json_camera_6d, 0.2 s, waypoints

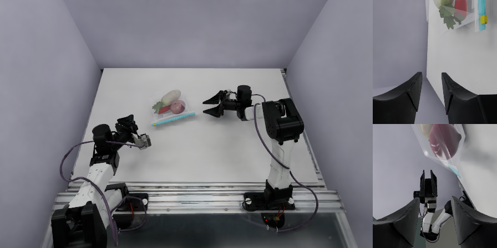R 95 -86 929, -95 -11 28, 9 79 61, 49. L -235 -17 830, 49 -57 66, 9 78 62, 30. Camera 856, 0 -50 -86
{"right": {"position": [0.095, -0.086, 0.929], "rotation": [0.288, -0.603, 0.744, 0.089, 0.790, 0.606], "gripper": 0.049}, "left": {"position": [-0.235, -0.017, 0.830], "rotation": [0.870, 0.241, -0.431, 0.088, 0.784, 0.615], "gripper": 0.030}}

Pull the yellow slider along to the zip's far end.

{"right": {"position": [0.095, -0.089, 0.928], "rotation": [0.297, -0.615, 0.731, 0.095, 0.780, 0.618], "gripper": 0.050}, "left": {"position": [-0.235, -0.016, 0.829], "rotation": [0.869, 0.243, -0.431, 0.086, 0.784, 0.615], "gripper": 0.030}}
